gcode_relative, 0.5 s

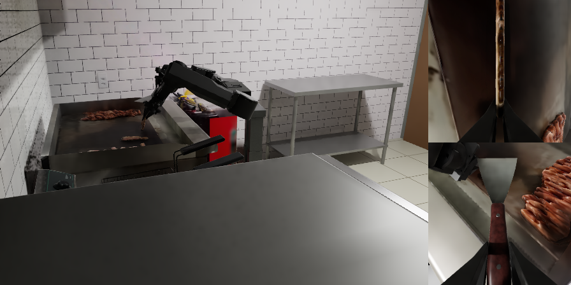R 523 -326 502, 41 62 -67, 83 -56 0, 24. L 611 -59 400, 57 35 -75, 79 3 62, 6. Base. Camera 517 1983 995, -14 -93 -34, -99 15 0

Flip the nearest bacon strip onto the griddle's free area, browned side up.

T1 G91 G1 X0.0 Y0.0 Z0.0 A0.0 B0.0 C0.0 S0.0
T2 G91 G1 X1.0 Y-0.4 Z-0.6 A-0.5 B-0.4 C0.2 S21.3
